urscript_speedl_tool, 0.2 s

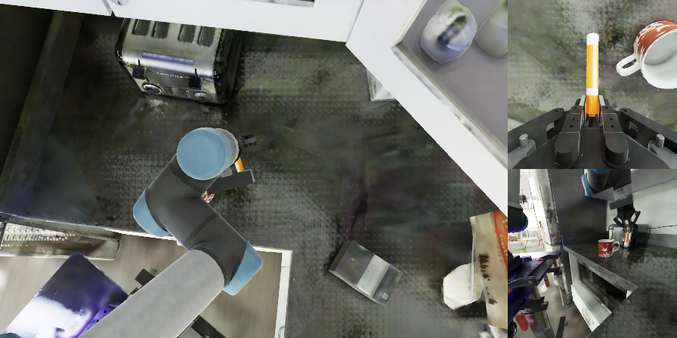R -53 774 267, 8 93 36, -96 17 -22, 15. Camera 930, 0 96 26, 100 0 0

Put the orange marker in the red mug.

speedl(in_tool([-0.056, 0.131, -0.237, 0.06, -1.01, 0.65]), a=5)
rq_move(255)
